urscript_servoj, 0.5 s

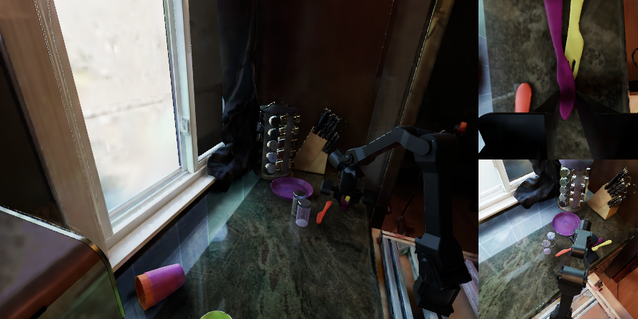R joints -51 111 69 -34 13 40, 217 -329 15, -3 -32 -95, -100 4 2, 15. Camera 271 555 546, 39 -83 -40, -90 -43 1
servoj([-0.8933, 1.9442, 1.2011, -0.5896, 0.2218, 0.6929])
rq_move(210)

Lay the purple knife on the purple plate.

servoj([-0.8933, 1.8924, 1.2734, -0.7128, 0.2232, 0.6913])
rq_move(255)
